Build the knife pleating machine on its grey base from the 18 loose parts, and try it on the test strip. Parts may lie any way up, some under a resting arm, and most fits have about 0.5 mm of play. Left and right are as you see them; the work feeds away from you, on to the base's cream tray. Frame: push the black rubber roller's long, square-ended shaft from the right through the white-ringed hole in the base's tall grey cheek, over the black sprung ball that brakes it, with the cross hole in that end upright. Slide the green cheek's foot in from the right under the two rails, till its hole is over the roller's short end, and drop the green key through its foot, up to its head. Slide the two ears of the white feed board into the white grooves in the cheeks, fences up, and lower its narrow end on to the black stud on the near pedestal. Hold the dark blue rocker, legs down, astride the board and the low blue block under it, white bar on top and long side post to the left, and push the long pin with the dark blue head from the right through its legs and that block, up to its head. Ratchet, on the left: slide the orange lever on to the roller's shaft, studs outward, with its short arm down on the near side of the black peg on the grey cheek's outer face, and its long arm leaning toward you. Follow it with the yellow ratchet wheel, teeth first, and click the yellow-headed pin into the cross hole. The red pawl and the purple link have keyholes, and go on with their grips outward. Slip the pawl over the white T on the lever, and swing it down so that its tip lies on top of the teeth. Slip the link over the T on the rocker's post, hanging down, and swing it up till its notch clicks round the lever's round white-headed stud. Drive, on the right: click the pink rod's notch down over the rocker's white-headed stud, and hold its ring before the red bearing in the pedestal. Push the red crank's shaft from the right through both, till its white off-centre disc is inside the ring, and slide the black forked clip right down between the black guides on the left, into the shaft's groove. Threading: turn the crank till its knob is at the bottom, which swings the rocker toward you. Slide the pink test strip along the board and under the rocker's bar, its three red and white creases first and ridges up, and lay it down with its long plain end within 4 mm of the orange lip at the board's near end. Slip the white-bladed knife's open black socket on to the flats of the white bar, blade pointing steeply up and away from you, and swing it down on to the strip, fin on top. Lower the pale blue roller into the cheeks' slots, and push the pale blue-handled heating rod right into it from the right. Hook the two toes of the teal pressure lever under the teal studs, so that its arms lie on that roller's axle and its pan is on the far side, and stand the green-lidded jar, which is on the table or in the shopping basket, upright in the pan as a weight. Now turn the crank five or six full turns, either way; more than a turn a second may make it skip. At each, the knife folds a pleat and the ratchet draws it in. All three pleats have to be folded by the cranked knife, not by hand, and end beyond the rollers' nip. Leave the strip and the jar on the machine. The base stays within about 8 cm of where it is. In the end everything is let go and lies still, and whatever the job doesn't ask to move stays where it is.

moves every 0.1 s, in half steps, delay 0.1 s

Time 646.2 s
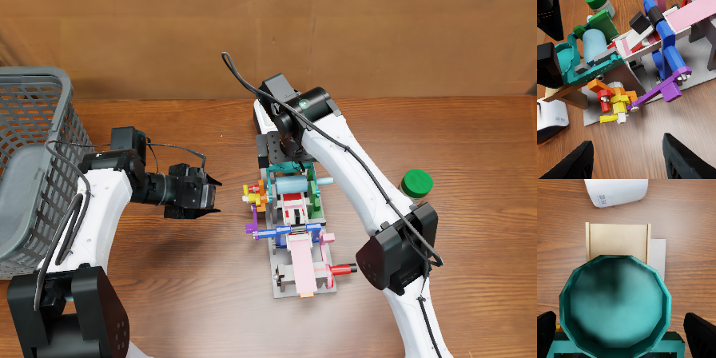C560 R507676368498595532600499510095 L470669339579559516492536407048

R496414502517500509500
R498414502514500507500
R496418504514500507500
R525458513510516501500
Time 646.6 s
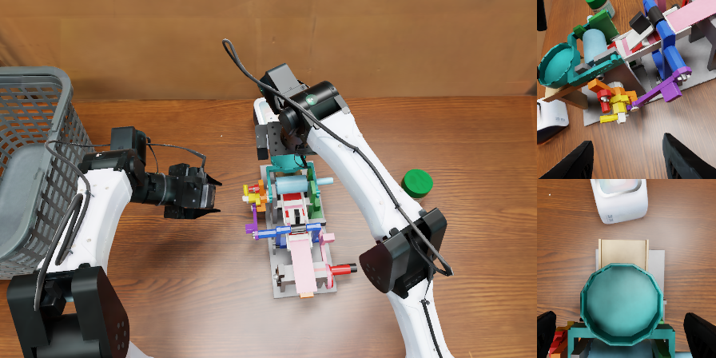C560 R507666368495593538600502510095 L470669339579559516492536407048

R553488519506532496500
R573506522504544494500
R589512521504552492500
R595510519504554492500
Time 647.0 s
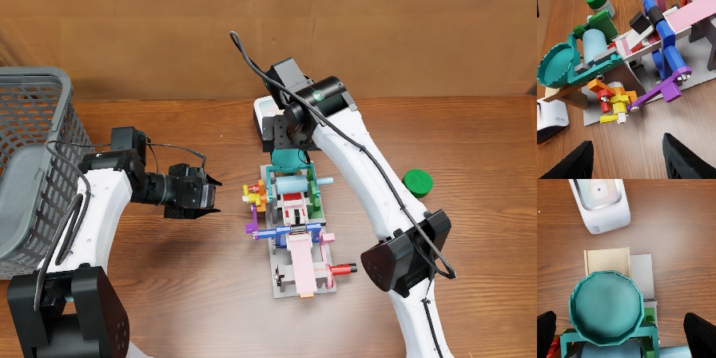C560 R514668371504593538600497494095 L470669339579559516492536407048

R591494517510554493500
R589488513514554493500
R591486509516556491500
R592478505520556491500
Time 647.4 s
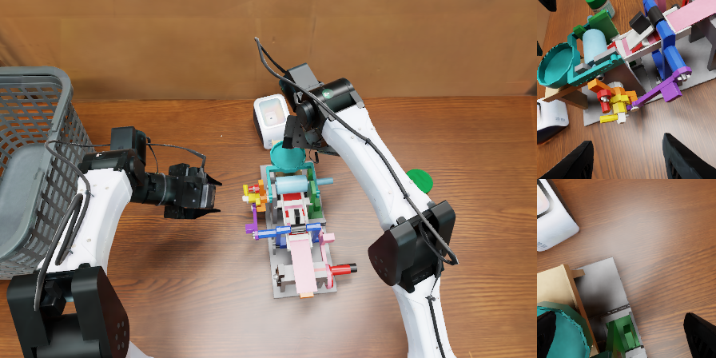C560 R527675373520592534595490470095 L470669339579559516492536407048

R595470507524556491500
R596472503524556491500
R598474501526554491500
R598480495528554491500
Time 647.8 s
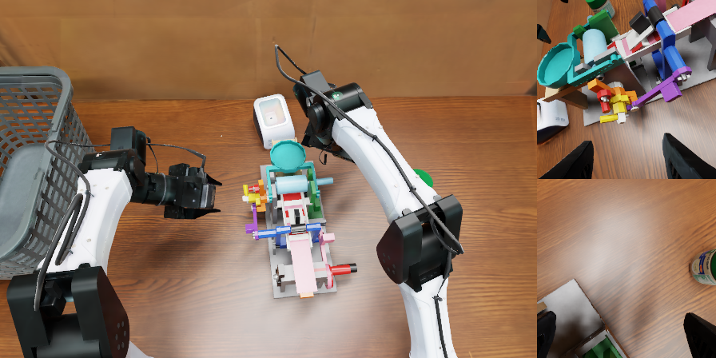C560 R541679373535588532583486446095 L470669339579559516492536407048

R598482491527554489500
R570472492524540491500
R566476490524538491500
R569482488528538491500
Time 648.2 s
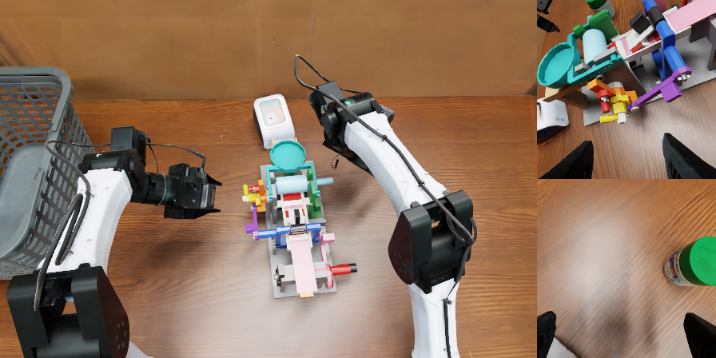C560 R552683372547583529569485429095 L470669339579559516492536407048

R563478487524532491500
R571480482523534489500
R573482480527536489500
R563480481525534489500
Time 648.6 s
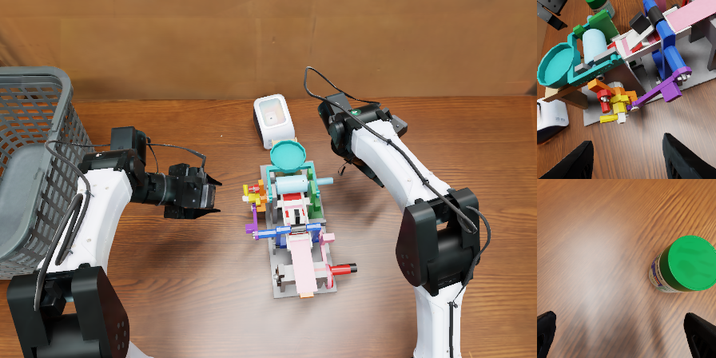C560 R561688369556579526556487418095 L470669339579559516492536407048

R569484474525534489500
R567484474527534489500
R567484470525532487500
R547472483522524491500
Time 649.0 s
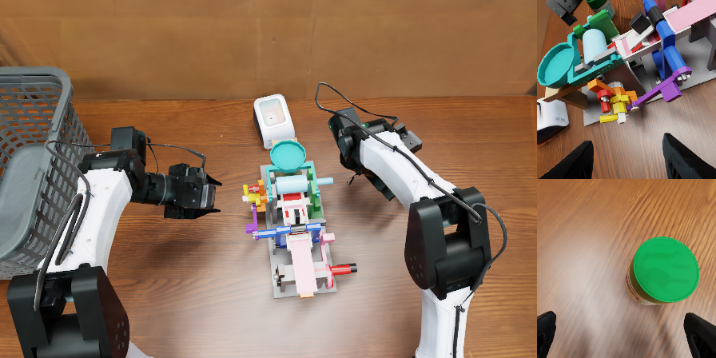C560 R571693364564574521542489410095 L470669339579559516492536407048

R537468486522520491500
R533466488522516493500
R535470484522516493500
R535470486520516493500
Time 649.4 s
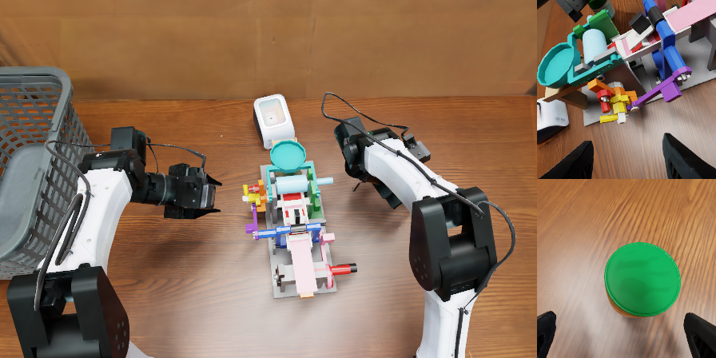C560 R575695361568570520535492407095 L470669339579559516492536407048

R529466488518514493500
R526466493518512493500
R524466495518512495500
R524466493516512495500
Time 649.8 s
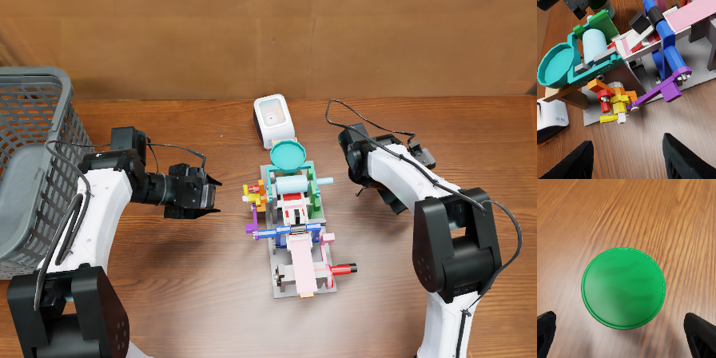C560 R578696359571568518531493405095 L470669339579559516492536407048

R526466493516510495500
R520466497516508495500
R516464499514506497500
R512462503514506497500
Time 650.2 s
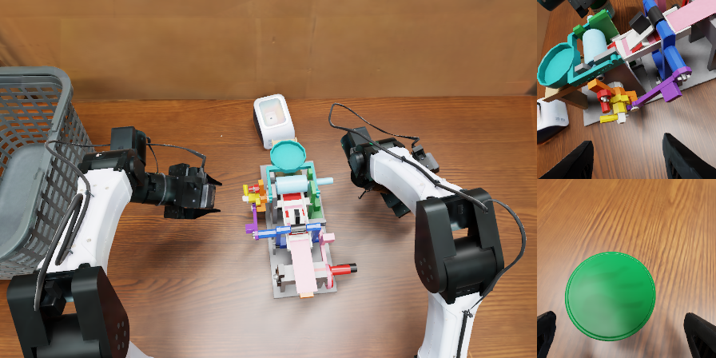C560 R580697358572567517528494404095 L470669339579559516492536407048

R510462503512504497500
R510462503512504497500
R510462503512504497500
R508468504510504497500
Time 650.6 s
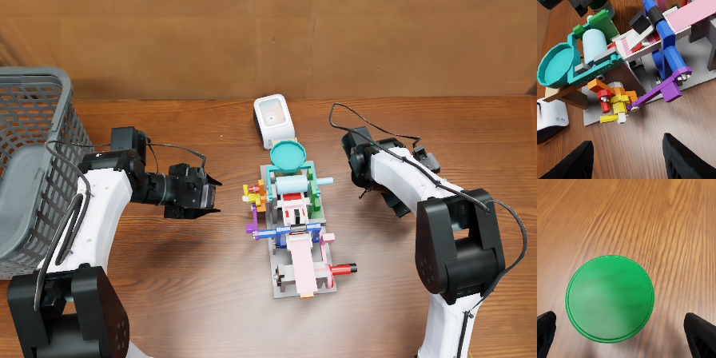C560 R580695358573566518527497404095 L470669339579559516492536407048

R506480502506502500500
R502492500
hold
hold
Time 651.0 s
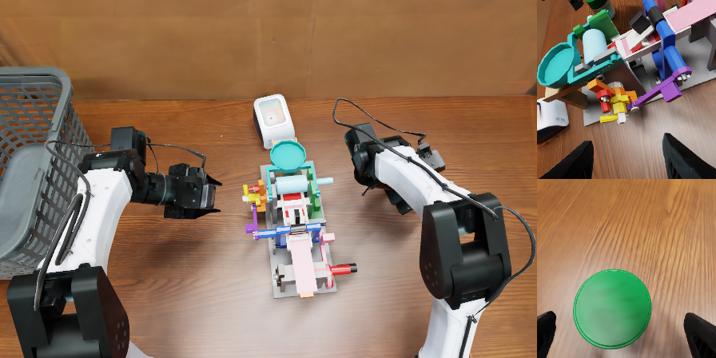C560 R581692358573565520526500403095 L470669339579559516492536407048

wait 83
R490500499500494498500
R480500497500490498500
R478500495498486498500
R474504493496484498500
R474508493496484498500
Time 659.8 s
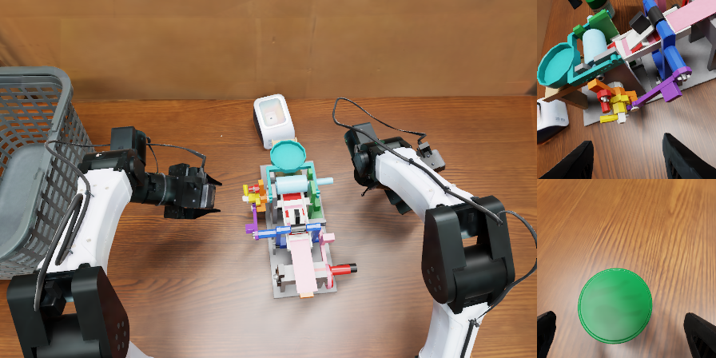C560 R580691358572565523529502404095 L470669339579559516492536407048

R475510491494484498500
R475510491494484498500
R475508491494486498500
R480508493494488498500
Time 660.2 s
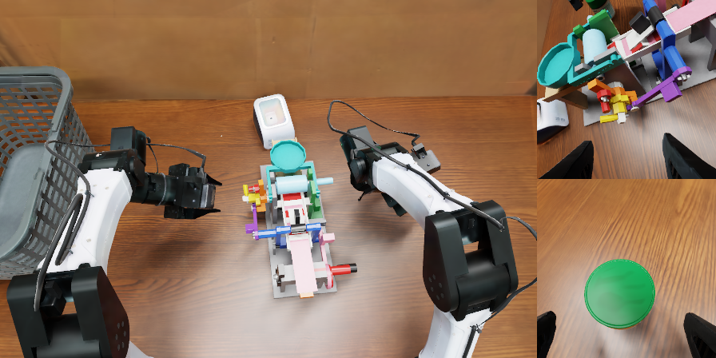C560 R577691358571565527535502406095 L470669339579559516492536407048

R486510495496492498500
R490512495496494498500
R492512494496496498500
R492510494496496498500
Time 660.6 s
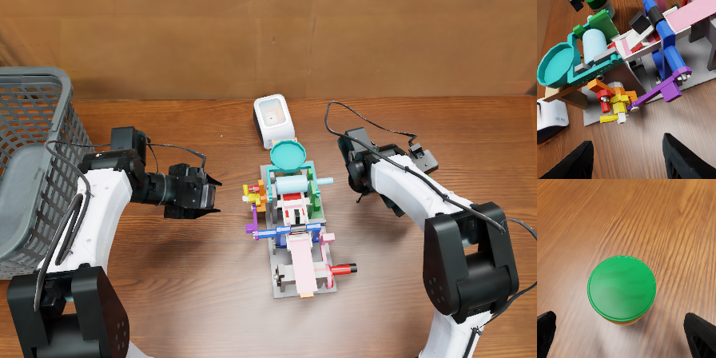C560 R576691358571565528536501407095 L470669339579559516492536407048

R490510495
R492510496
R496508498
R500506500
R500504500
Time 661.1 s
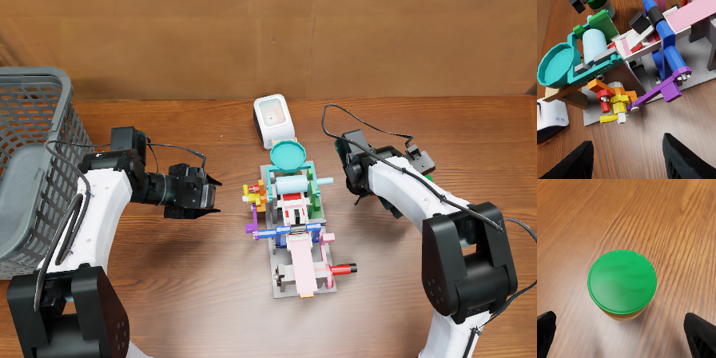C560 R575692357570565529538500407095 L470669339579559516492536407048

hold
hold
hold
hold
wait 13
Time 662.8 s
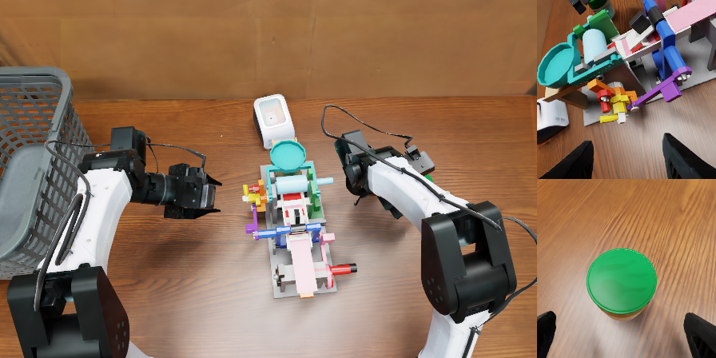C560 R575692357571565528538499407095 L470669339579559516492536407048

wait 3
R518514507
R533526512
R540534508
R548540497490502499500
R544538496490502499500
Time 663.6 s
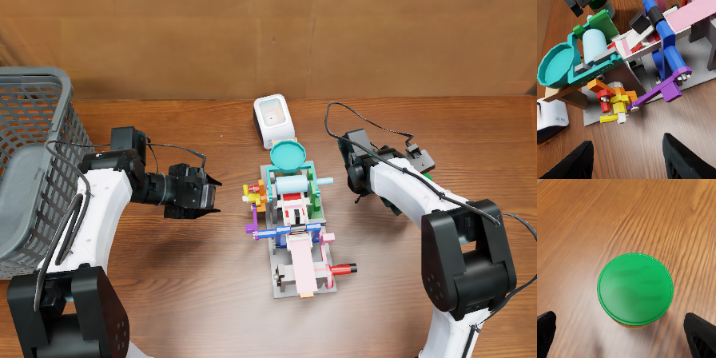C560 R578695361570564531538503408095 L470669339579559516492536407048

R538534496492500500500
R530528494492500500500
R528526493492500500500
R524526493494500502500
